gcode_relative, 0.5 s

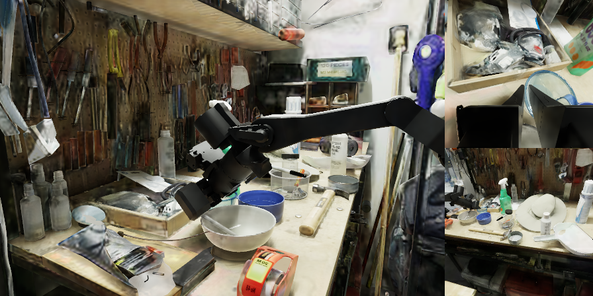R 642 -63 61, 66 -38 -65, -30 -92 24, 4. Camera 323 474 290, 45 -87 -19, -89 -46 -1

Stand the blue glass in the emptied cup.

G91 G1 X-32.5 Y-15.3 Z85.9 A-1.2 B-2.2 C8.9 S0.0
